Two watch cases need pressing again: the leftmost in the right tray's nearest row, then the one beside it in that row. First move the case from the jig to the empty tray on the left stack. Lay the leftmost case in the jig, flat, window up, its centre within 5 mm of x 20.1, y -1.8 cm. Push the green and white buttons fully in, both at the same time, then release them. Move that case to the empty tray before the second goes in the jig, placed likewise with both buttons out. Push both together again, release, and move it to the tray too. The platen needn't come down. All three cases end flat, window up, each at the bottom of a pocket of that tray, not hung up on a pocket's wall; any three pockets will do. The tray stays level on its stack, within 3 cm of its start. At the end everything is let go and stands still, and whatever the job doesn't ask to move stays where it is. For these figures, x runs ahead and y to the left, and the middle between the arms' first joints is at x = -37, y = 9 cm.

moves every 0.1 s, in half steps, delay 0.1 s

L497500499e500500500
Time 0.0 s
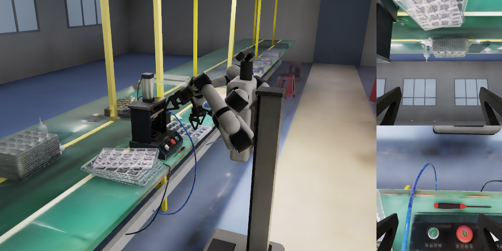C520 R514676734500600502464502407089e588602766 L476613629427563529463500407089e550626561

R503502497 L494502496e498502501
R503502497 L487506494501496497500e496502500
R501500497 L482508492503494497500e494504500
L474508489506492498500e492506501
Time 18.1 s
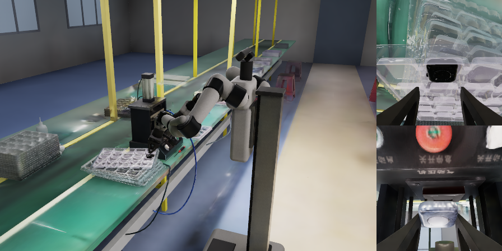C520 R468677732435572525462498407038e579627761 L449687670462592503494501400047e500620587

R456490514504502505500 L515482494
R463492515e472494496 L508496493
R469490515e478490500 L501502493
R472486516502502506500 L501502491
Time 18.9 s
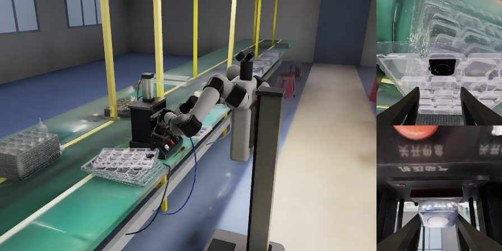C520 R460680734435572526462499408038e572630758 L451684670461592502495501400047e501618585

R488480513
R488482513
R490482513
R489482515
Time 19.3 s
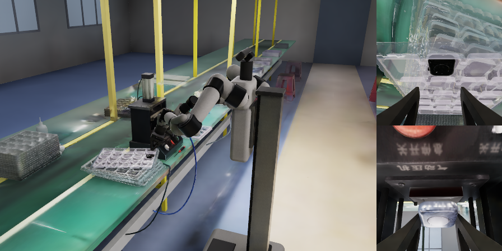C520 R460680733435571526462499408038e572630758 L451684670461592502496500400047e501618585

R491486510
R495492509
R497498503
R499498503
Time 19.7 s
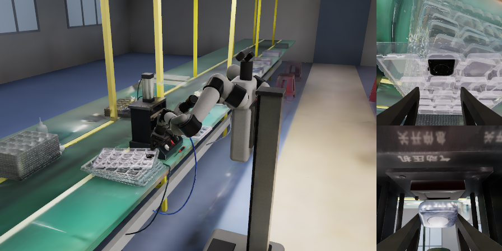C520 R459678735434570527462499408038e570630757 L451684670461592502496500400047e502618584

R479506511 L517496506503508512495
R458514519 L535490512506518526495
R443520523 L558488520508528536490
R436520517498500501500 L566492519508530540490
R446514511 L561494516507526534490e524490475
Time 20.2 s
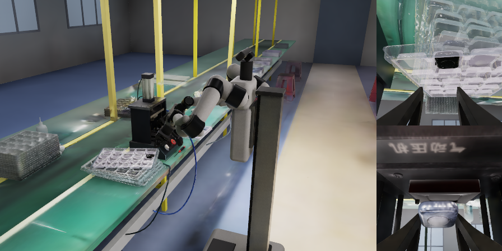C520 R451682740435570529460501408038e566632755 L458681672442581510483500401035e504617580

R461506505 L549494515507522527490e516484485
R480506498 L517488510505514517490
R493508499 L496488506503504507490
R503510497 L496490506503502501490
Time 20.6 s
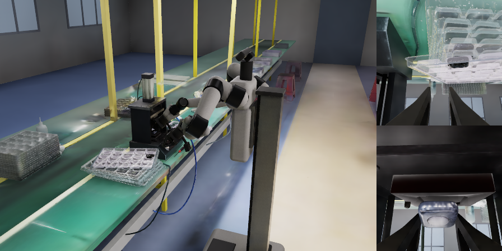C520 R444684742434570529460500408038e560633752 L466681674433572519471499404019e508616577

R507512497 L498492505503502501492e490476506
R509512494 L499494507503502501494e489472509
R510510494 L496492506503502501495
R514510492 L496500502500500500495
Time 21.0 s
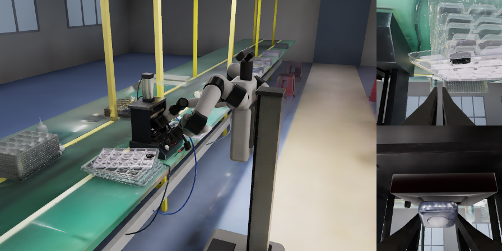C520 R444684742434569529460500408038e560634752 L466679674433571521470499405003e507613578

R514510492 L502500504
R510510492499500498514 Le492480507
R508510493499500498511 Le492482507
R506510493499500498506 L498496501501500502505
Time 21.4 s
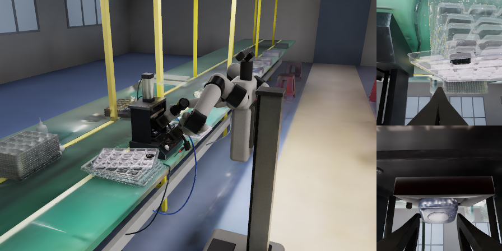C520 R445684742434569529460500408045e561634753 L466680674433571521470499405000e506612578

R506510493
R506510493
R505508496
R503504497
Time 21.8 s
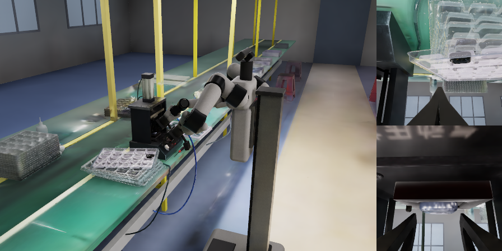C520 R446685741434570528460500408048e561634753 L466679675433571521470500404000e506611579

hold
hold
hold
hold
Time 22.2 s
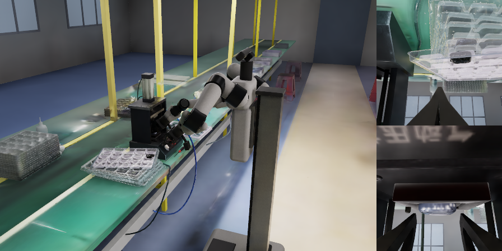C520 R446685741434570528460500408048e561634752 L466679675433571521470500404000e506611579

hold
R496504500
R490508497
R490508497
R494504496
R496500500498498501495
R496500500500500500495
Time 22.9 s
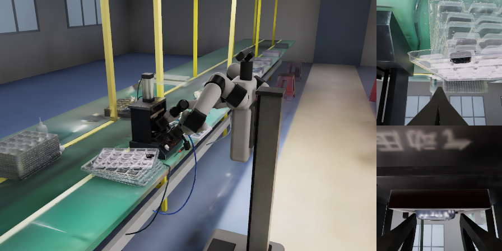C520 R445687741435570529460500408047e560635752 L466679675433571521470500404000e506611579

R496500502500500500490
R497500499500500500490
R497500499500498500494
R497500499500500500495
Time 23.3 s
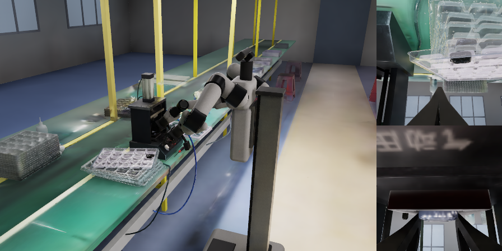C520 R445687741435570529460500408038e560635752 L466679675433571521470500404000e506611579

R498500501500500500495
hold
R500498500500500500506
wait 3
R500500500500500500514
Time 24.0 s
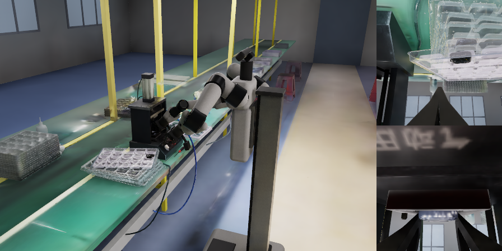C520 R445687741435570529460500408038e560635751 L466679675433571521470500404000e506611579

R500500500500500500510
R501500502500500500506
hold
hold
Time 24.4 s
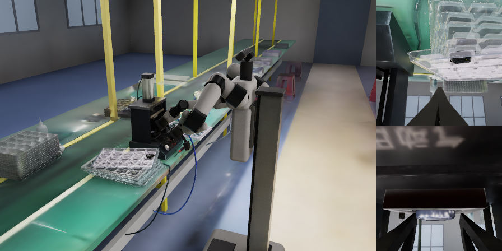C520 R444687740434570528460500408048e560635751 L466679675433571521470500404000e506611579

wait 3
R502494499
R506488498
R506492498
R503498497
hold
hold
